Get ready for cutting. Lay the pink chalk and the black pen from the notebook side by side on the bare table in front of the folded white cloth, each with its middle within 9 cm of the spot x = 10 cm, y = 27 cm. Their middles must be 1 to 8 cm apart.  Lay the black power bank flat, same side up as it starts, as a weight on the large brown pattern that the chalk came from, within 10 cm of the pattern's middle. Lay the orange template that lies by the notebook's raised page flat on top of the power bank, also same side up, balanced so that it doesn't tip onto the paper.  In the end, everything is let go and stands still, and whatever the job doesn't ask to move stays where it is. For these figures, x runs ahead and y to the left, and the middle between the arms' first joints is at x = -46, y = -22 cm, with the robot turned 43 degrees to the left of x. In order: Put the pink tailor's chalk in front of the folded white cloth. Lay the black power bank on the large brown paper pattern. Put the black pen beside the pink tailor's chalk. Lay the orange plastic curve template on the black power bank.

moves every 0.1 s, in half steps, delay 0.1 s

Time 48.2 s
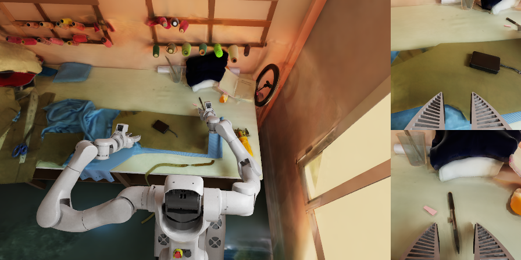C559 R514804478488560579599500515068e562770342 L408779406516576562597500475048e359712282

hold
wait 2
R500482500
R501466502
R527456515496508501500
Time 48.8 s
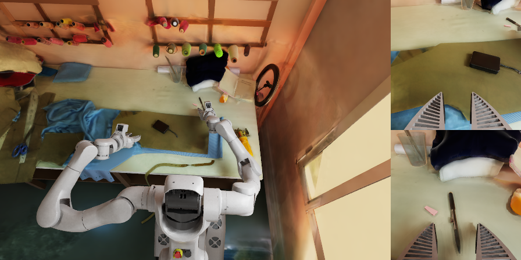C559 R514802477488560579599500515072e561770343 L408779406516576562597500475048e359712282

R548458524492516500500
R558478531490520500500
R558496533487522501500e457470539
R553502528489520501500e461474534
